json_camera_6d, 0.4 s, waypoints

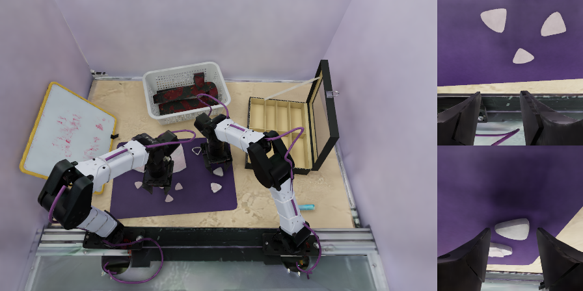R -2 92 1061, -2 51 86, 97 -19 13, 53. L -211 159 948, -5 50 86, 100 3 4, 44. Camera 990, 4 -49 -87
{"right": {"position": [-0.002, 0.092, 1.061], "rotation": [-0.235, -0.837, 0.494, 0.972, -0.194, 0.135], "gripper": 0.053}, "left": {"position": [-0.211, 0.159, 0.948], "rotation": [0.005, -0.866, 0.500, 0.999, 0.030, 0.043], "gripper": 0.044}}

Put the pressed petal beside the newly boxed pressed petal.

{"right": {"position": [-0.011, 0.105, 1.012], "rotation": [-0.293, -0.835, 0.467, 0.956, -0.247, 0.158], "gripper": 0.055}, "left": {"position": [-0.211, 0.159, 0.948], "rotation": [0.005, -0.866, 0.501, 0.999, 0.031, 0.043], "gripper": 0.044}}
